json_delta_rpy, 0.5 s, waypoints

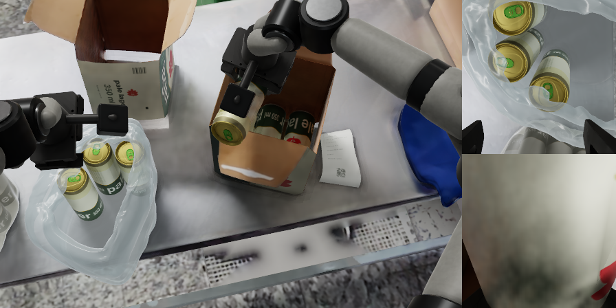R 508 -113 289, 10 4 -99, 58 81 9, 56. L 450 192 295, 14 -13 -98, -98 15 -16, 63. Camera -8 40 1100, 43 -10 -90, -22 -98 0

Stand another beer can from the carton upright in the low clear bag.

{"right": {"position": {"x": -21.6, "y": 43.9, "z": 10.7}, "rotation": {"roll": 10.2, "pitch": 7.2, "yaw": -7.0}, "grip": 0.47}, "left": {"position": {"x": -21.2, "y": -48.0, "z": 45.2}, "rotation": {"roll": -10.0, "pitch": -9.6, "yaw": -2.9}, "grip": 0.75}}
